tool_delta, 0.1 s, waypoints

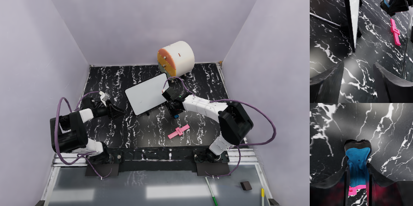R 119 782 384, -6 93 36, 90 -11 43, 19. L -209 751 380, 91 16 39, 41 -56 -72, 48. Camera 851, 0 86 51, 100 0 0

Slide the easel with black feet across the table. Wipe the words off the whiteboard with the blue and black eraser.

R489495521502489498489 L519510497495506503501
